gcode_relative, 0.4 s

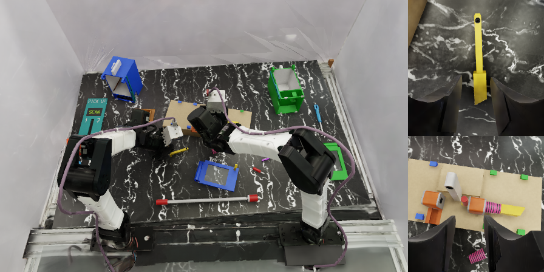R 386 -9 124, 89 -8 -46, -8 -100 1, 39. L 314 173 20, 20 -62 -76, -96 -27 -3, 36. Camera -184 18 967, 51 1 -86, -2 -100 -3

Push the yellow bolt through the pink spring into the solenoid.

T1 G91 G1 X0.0 Y0.0 Z0.0 A0.0 B0.0 C0.0 S37.9
T2 G91 G1 X0.7 Y0.5 Z0.3 A0.1 B-0.2 C0.0 S32.5
